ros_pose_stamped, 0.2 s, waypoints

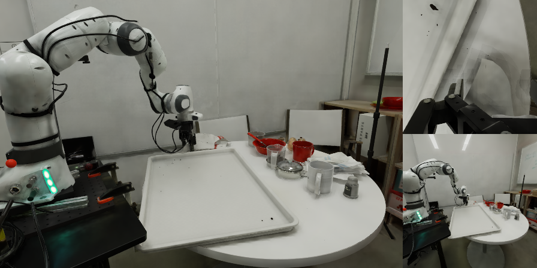R 625 270 21, 0 0 -100, -1 100 0, 81. Camera 63 -800 459, 50 82 -28, 84 -53 -5
pose: {position: {x: 0.6254, y: 0.2702, z: 0.0213}, orientation: {x: 0.007, y: -1.000, z: 0.000, w: 0.000}}
gripper: {position: 0.0806}

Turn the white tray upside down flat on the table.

pose: {position: {x: 0.6232, y: 0.2700, z: 0.0217}, orientation: {x: 0.011, y: -1.000, z: 0.000, w: 0.002}}
gripper: {position: 0.0803}
